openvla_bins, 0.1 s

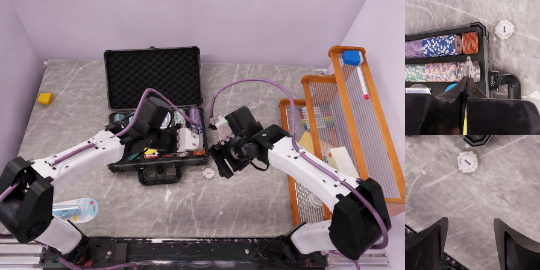R 77 93 925, -40 22 89, 73 -51 46, 54. L -60 35 924, 68 16 72, 1 98 -22, 1. Camera 953, 5 -52 -86

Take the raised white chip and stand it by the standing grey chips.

129 128 128 128 131 130 161 128 129 131 128 127 128 0
